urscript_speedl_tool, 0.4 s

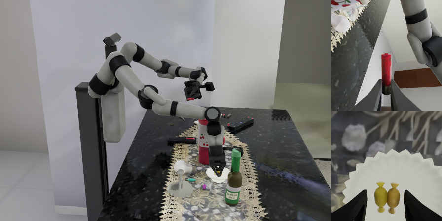R 225 765 1343, 15 99 5, -8 6 -100, 40. L 111 542 1663, -33 22 -92, -34 -94 -10, 9. Camera 800, 0 34 94, 100 0 0

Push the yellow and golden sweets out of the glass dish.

speedl(in_tool([-0.001, 0.006, 0.003, 0.00, 0.00, 0.00]), a=5) # right
rq_move(144) # right
speedl(in_tool([0.000, 0.000, 0.000, 0.00, 0.00, 0.00]), a=5) # left
rq_move(242) # left
